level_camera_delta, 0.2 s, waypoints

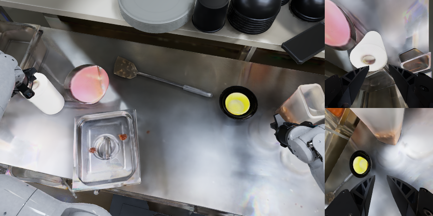R 416 869 291, 3 89 46, 46 39 -80, 29. L -545 834 464, -30 91 29, -69 0 -72, 59. Camera 1081, 0 91 41, 100 0 0

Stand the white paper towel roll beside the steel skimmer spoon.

R500500500500500500501 L495504499500499501501
